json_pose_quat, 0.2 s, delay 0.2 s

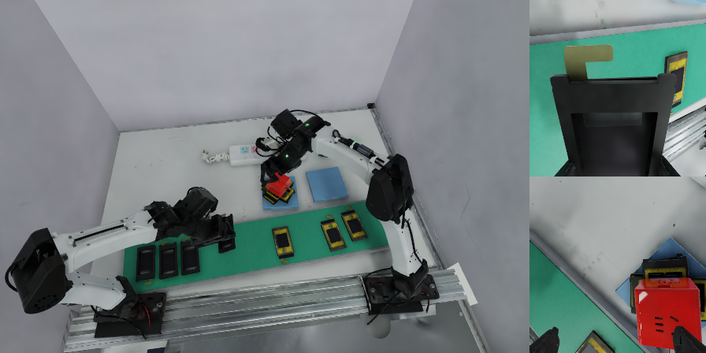R 348 -43 163, 0 47 -88, 65 -67 -35, 83. L 164 116 123, 8 -50 -86, 2 -87 50, 57. Camera -180 -6 967, 55 -1 -84, -6 -100 -3
{"right": {"position": [0.348, -0.043, 0.163], "rotation": [0.226, -0.910, -0.337, -0.085], "gripper": 0.083}, "left": {"position": [0.164, 0.116, 0.123], "rotation": [0.259, 0.965, 0.018, 0.035], "gripper": 0.057}}

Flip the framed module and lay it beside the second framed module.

{"right": {"position": [0.361, -0.069, 0.135], "rotation": [0.074, -0.914, -0.392, -0.069]}, "left": {"position": [0.146, 0.155, 0.090], "rotation": [0.108, 0.992, 0.061, 0.030], "gripper": 0.041}}
